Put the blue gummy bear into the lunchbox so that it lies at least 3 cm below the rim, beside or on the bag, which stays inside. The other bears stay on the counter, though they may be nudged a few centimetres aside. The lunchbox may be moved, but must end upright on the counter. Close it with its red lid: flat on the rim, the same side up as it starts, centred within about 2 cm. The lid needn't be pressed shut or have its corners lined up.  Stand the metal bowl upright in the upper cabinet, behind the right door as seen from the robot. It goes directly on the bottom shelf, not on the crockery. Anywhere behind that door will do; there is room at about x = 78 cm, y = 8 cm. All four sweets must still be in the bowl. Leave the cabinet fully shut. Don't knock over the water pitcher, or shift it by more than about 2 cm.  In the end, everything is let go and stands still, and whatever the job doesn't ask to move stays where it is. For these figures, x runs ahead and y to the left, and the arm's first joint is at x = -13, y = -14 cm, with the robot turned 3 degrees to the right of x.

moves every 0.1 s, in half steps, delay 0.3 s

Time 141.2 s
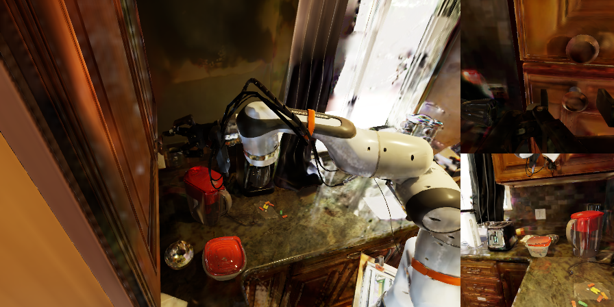C534 R447588396402519496482402498052e611590348

R481498504498502498460
R482500504498502498460
R482506504497502497469
R482510504498502498472
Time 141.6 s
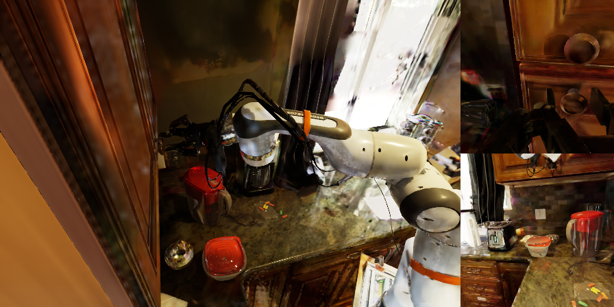C534 R446586396402518496482402498031e610591349

R495510507498502498472
R507508513498502498472
R534510525
R562510539498504498490
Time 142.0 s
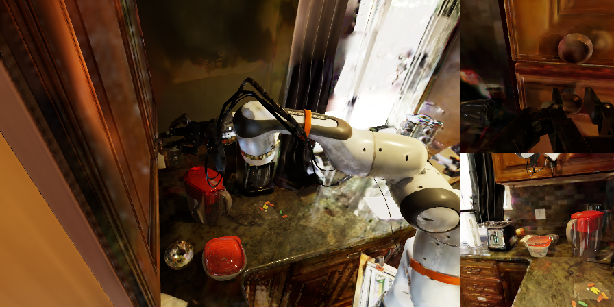C534 R446586396402518497482402498028e610591349

R600510559498506498490
R627510578498508498490
R643510595499508496490
R648510608499510496490
R644510619500510498490
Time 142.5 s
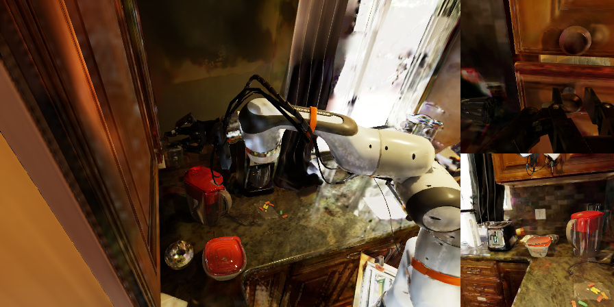C534 R453586399402518496482402498027e615588347

R637512625498512500490
R626512631498512500475
R612514612498506498485
R598510597500502500494
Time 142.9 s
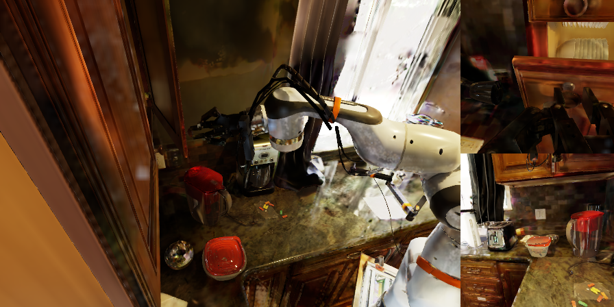C534 R473585414402518501481402499015e626585345

R500500500
R500500500500500500500
R486500483
hold
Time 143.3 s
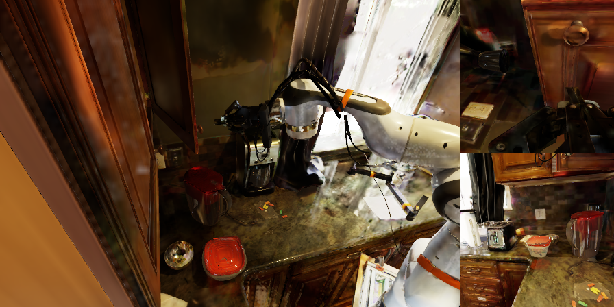C534 R487587432402519506481402500000e630584345

R504500507
R504500507
R501500494498498500514
R497498478498494500514
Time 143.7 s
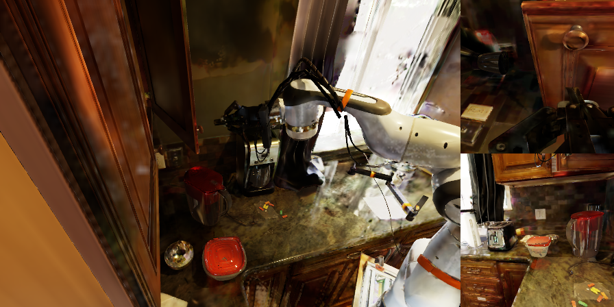C534 R484586429402519504481402500000e630584345

R493496459498488500531
R488494439498482498523
R484494428498478498538
R481494426498478498533
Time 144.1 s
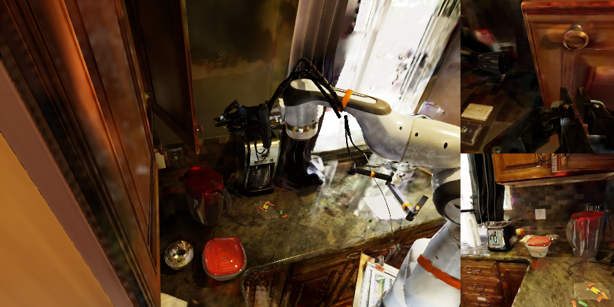C534 R484587428402519503481402500014e630584345

R471498443498484498524
R462502458498488500515
R457504473500492500507
R454506486
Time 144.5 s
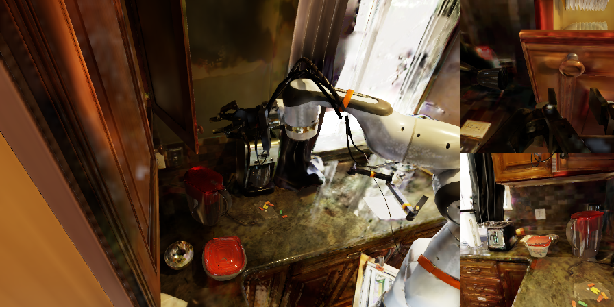C534 R481586419402519495481402499046e630584344

R455504494
R461502499
R469500501
R478496503
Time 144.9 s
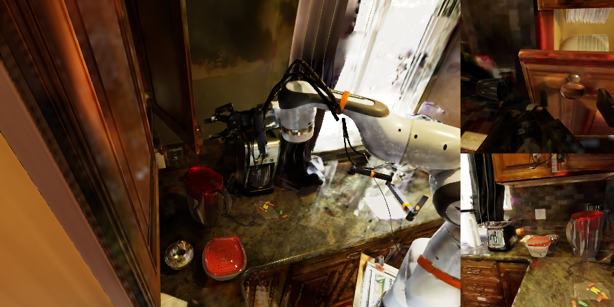C534 R476587415402519492481402499053e628584345

R484496502
R488494501
R488496501
R488496501
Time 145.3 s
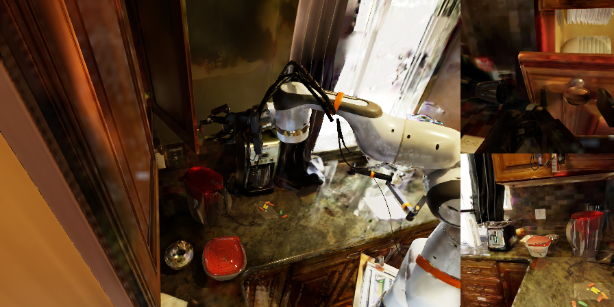C534 R474588415402519491481402499053e626585346

R490498500
R492500500
hold
hold
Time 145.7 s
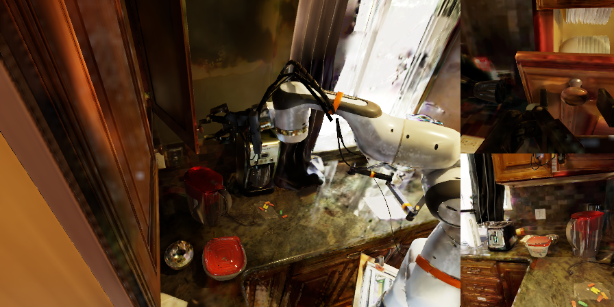C534 R473587415402519491481402498053e626585347

hold
hold
hold
R496500499
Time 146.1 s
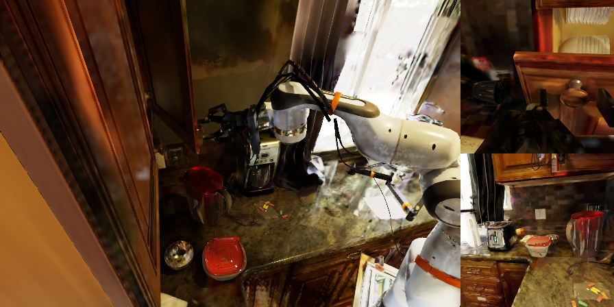C534 R472587416402519491481402498053e625585347

R489500498
R485500497
R483502498
R487502499498500498460
R494500501498500498460
R498498502496500499460
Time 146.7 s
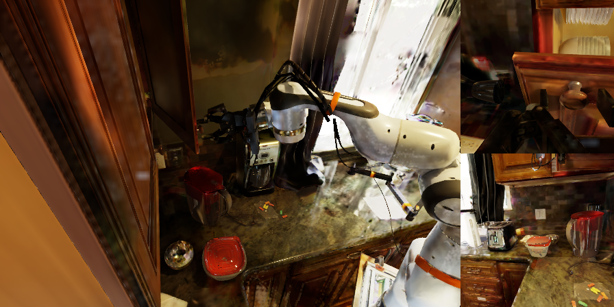C534 R471587415402519491481402497053e624586347

R500498502496500501460
R500502500498500498468
R500504500498500498469
R510504508498500498469
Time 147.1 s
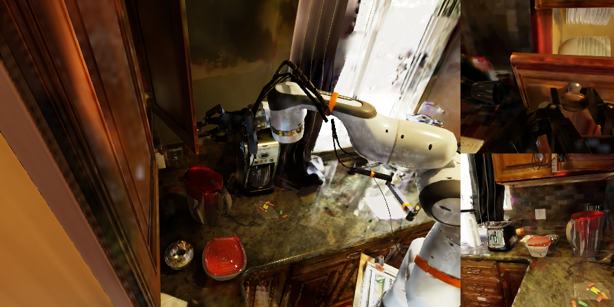C534 R470587415402519491481402497031e623586348

R520504516498498498469
R538504530498496498490
R554504547498492498490
R572504566498490500490
R582504580498490500490
R584504588500488502490
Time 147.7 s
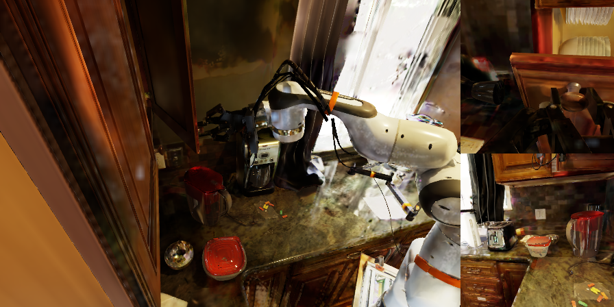C534 R472587417402520490481402498031e624586348

R582504590500488502490
R573504588503486503490
R566504583503484503490
R557504579503482503490
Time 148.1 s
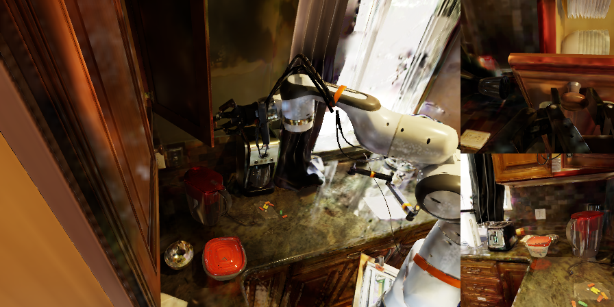C534 R482587427403521486479402499031e626586351

R553504578503482503490
R544504566501484504490
R535504556501484506490
R527504539501486506490
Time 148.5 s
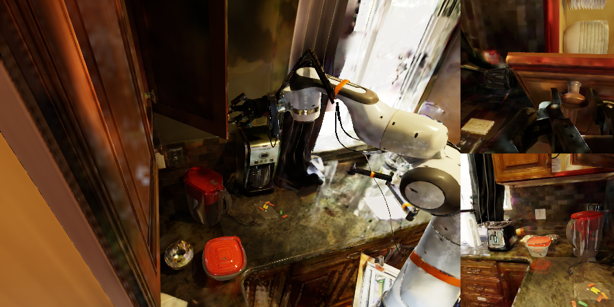C534 R493587442404521481479402498031e624588358

R521504528501488506490
R514504517501490506490
R510504508501492504490
R509504502501494504490
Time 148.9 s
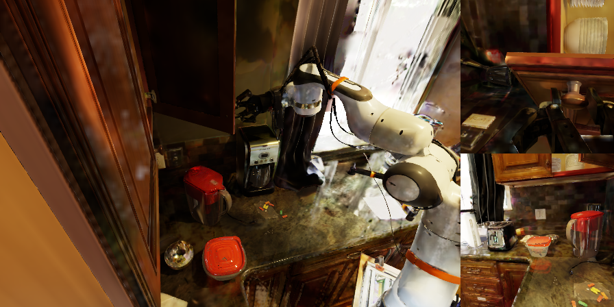C534 R497587450405521477479402497031e622591364

R506504499501494504490
R506504499501494504490
R506504499501494504490
R506504499501494504490
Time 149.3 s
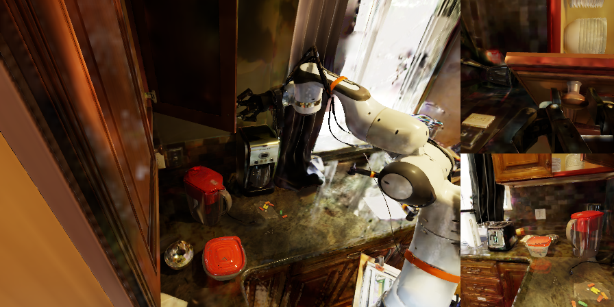C534 R498587451405521476479402496031e621592366

R506504499501496504490
R506504499
R506504499
R505504497
R505504497
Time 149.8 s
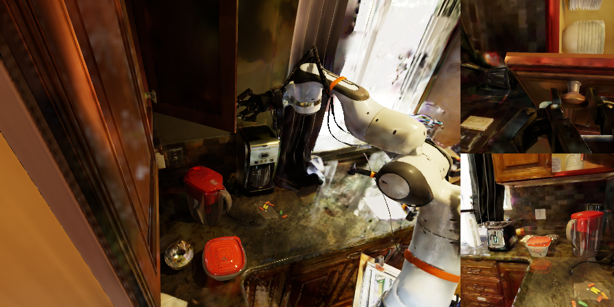C534 R498587451405519474481402497031e621592367

R505504497
R506504499502500502527
R504504501502500500527
R504504501502500500527
R502498500502500500520
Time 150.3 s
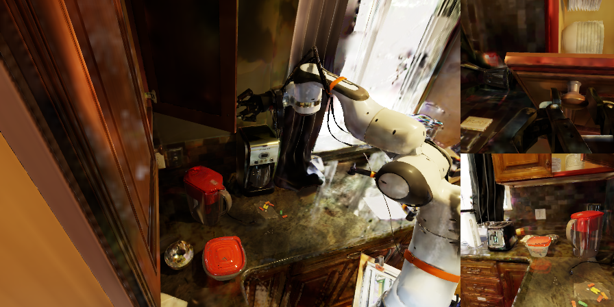C534 R498587451405519474481402496031e621593367

R517486502500502500512
R534476505
R564466510
R589460512502502500500
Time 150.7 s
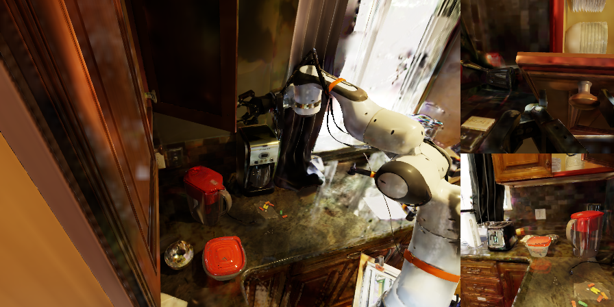C534 R499590452406520473481402496058e621593368

R591470494505500495500
R578484474508498490500
R542514431515492476500
R513540396521488466500
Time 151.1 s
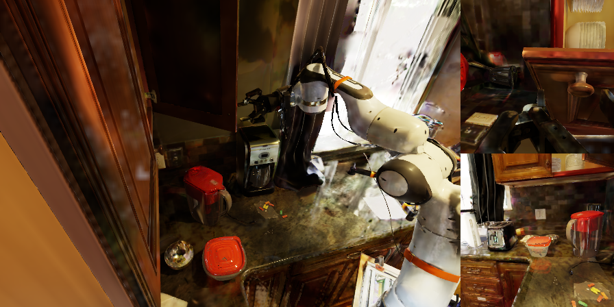C534 R510588456406520472481402495058e624592367

R492560366529486456500
R482570348532484454500
R480574342536484451500
R481574346538486450500
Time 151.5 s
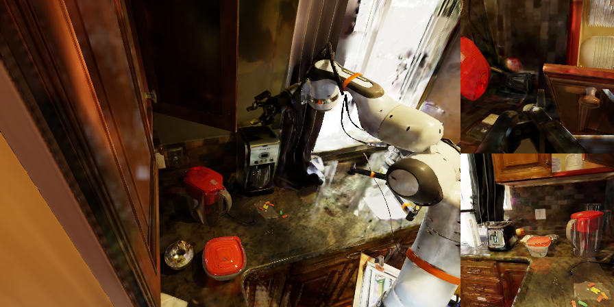C534 R515595446412536468467407485058e627589362

R477578355540488452500
R475582364541488454500
R464590379542490460500
R455596391541490464500
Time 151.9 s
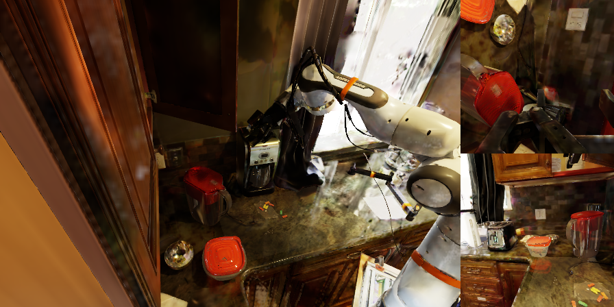C534 R512610422431563464448423464058e629586352

R442604409543492472500
R433608423542490478500
R423612442542490486494
R413612458541490493494
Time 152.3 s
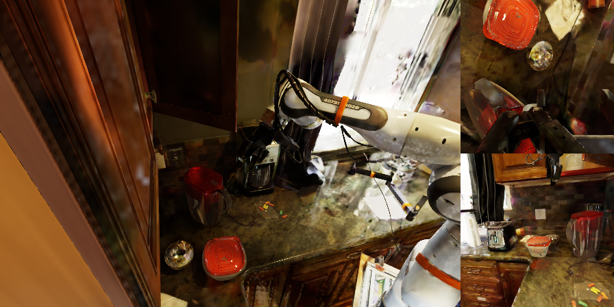C534 R507628404452582470439444444058e629584346

R400614476539492499492
R391612488536490504500
R383610500535490510494
R377606508534490515500
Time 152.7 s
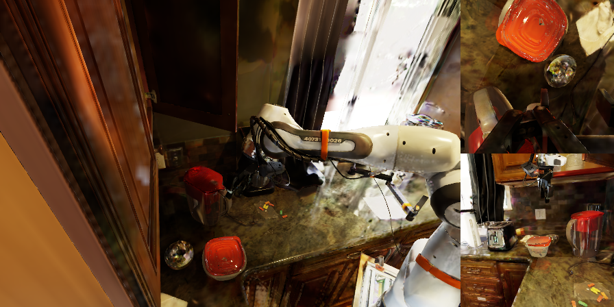C534 R499647395461590480440459431051e626585345

R374602514533488519493
R370600515532484521500
R367598518530484522494
R362596517530482524500
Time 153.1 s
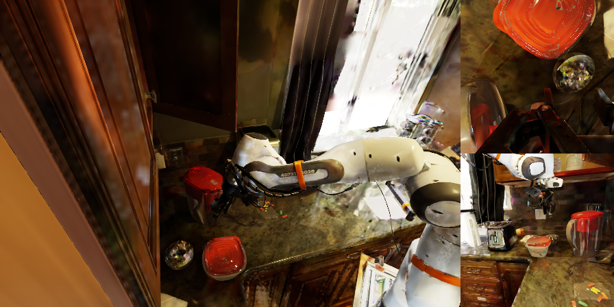C534 R484673395462592492446471421045e614590351

R360588516528482524494
R356582517528482524500
R366562514524486523500
R376544514521488522500
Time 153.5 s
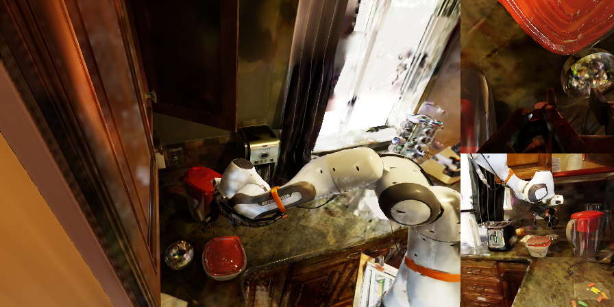C534 R471695397458591499455479413038e602598357

R396514511517492521500
R412492510515494519500
R430470508512496518500
R441456503510498516500
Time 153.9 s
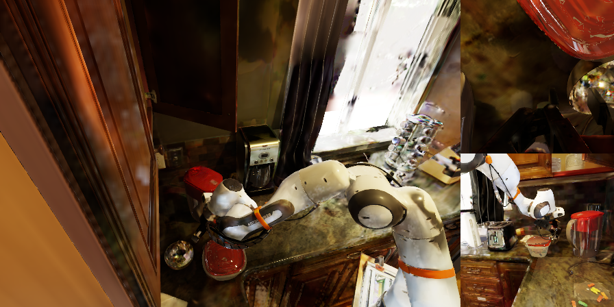C534 R460711399454589503462484409035e591608362

R449450501509498514500
R452448499507500515500
R454450498507500515500
R456452498507500513500
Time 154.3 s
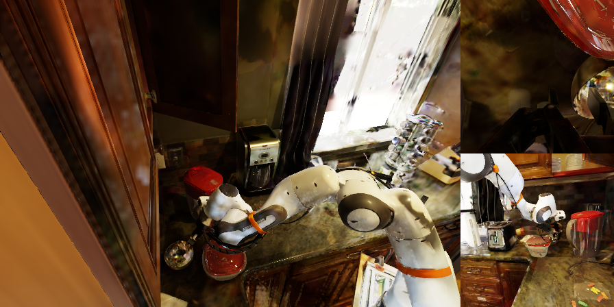C534 R456714400453588504463485408035e587611363

R464462496507500511500
R477476497504502507500
R488490501
R497498503
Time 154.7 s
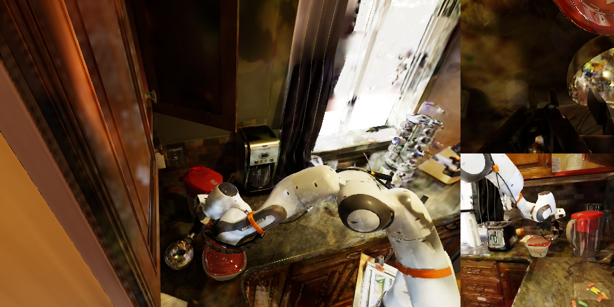C534 R453710400450586506465486407035e587611363

hold
hold
hold
hold
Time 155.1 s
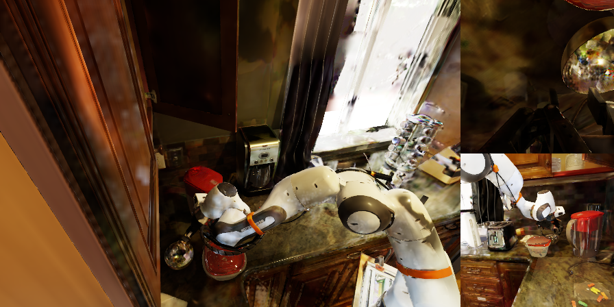C534 R450707400448585508465486408035e587612362

hold
hold
R500514500
R496528501
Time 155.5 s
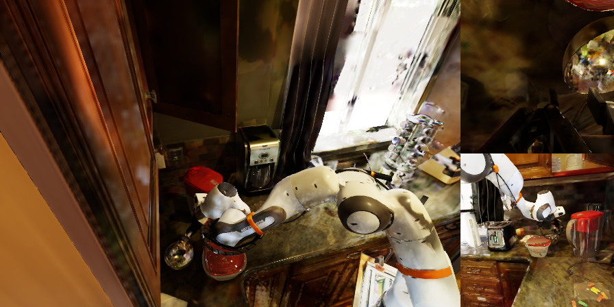C534 R451708400448585508464486408035e586612362

R495540503
R493548504
R491550504
R488548503
R488540503
R488532503
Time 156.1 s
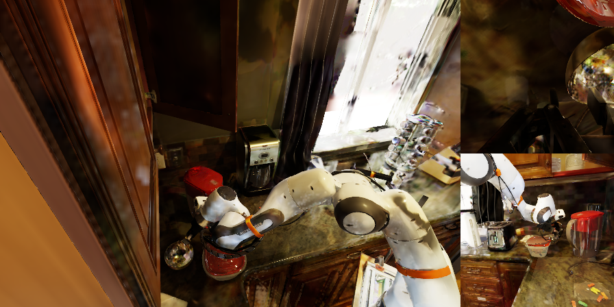C534 R450714400448585507464486408035e584615363

R490520502
R493508504
R495502503
R497498503
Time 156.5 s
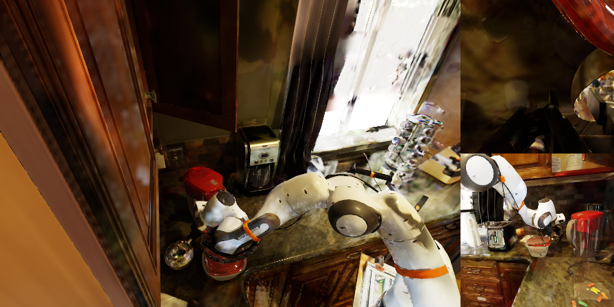C534 R449720400448585507464486408035e582618364

hold
hold
hold
hold
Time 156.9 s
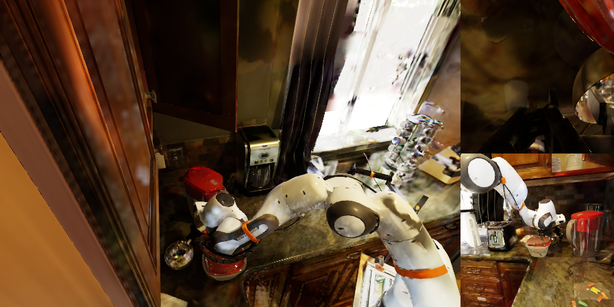C534 R449720400448585507464486408035e582619364

R500500500500500500465
R498500500500500500465
R498498500500500500467
R498500500500500500477
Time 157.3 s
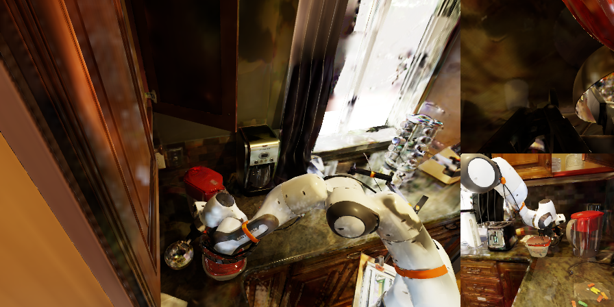C534 R448720400448585508464486408033e582619364

R500500500500500498486
R500500500500500498493
R500482498500500498493
R499462496498500498493
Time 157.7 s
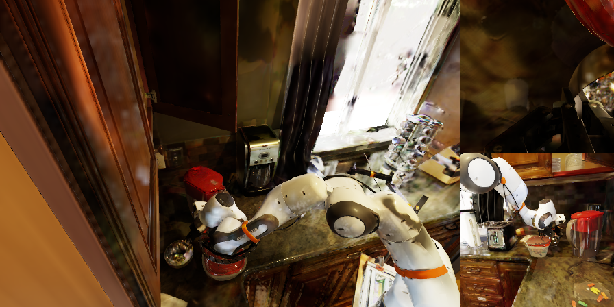C534 R448720400448585508464486408007e581619364

R503416497498502498493
R510376498498506498493
R524340507497514497493
R538320516499520496493
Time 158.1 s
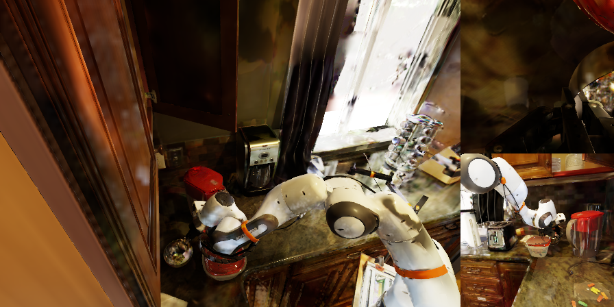C534 R447717401447584508464486408007e583617363

R551316525499526494493
R559322532499528494493
R561328533499530494493
R561332535497532495493
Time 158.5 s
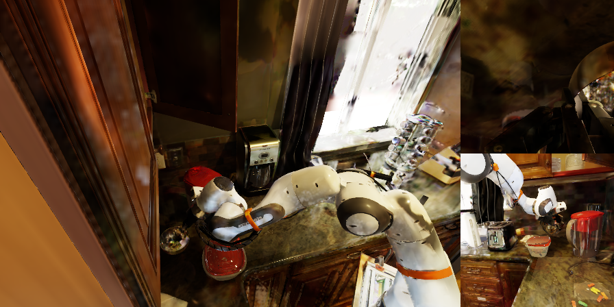C534 R447693404447584513456486411007e588610360

R557336534497532495493
R555336533497532497493
R551336534499530496493
R549336534499530496493
